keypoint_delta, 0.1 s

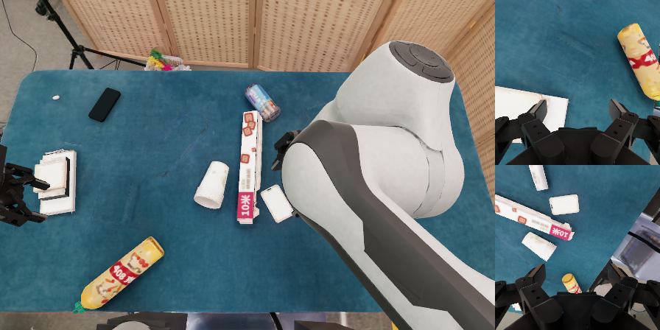R 79 561 173, -29 95 -11, 36 0 -93, 85. L -477 745 196, 51 86 -8, 31 -27 -91, 85. Camera 853, 1 93 37, 100 -1 0

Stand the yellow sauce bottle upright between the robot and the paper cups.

R500500500 L541497468495493485483513473
